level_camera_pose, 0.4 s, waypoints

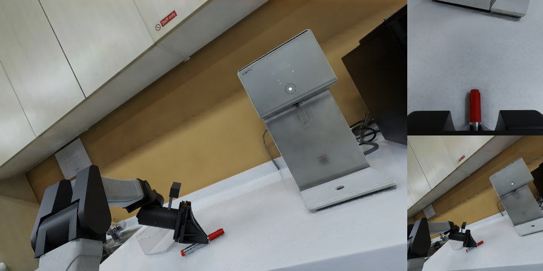R -126 253 597, 80 60 6, 6 2 -100, 14. Camera 267, 2 -4 100, 89 45 0
R469563399580560506506502400014

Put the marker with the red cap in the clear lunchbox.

R468562398580560505507500400000
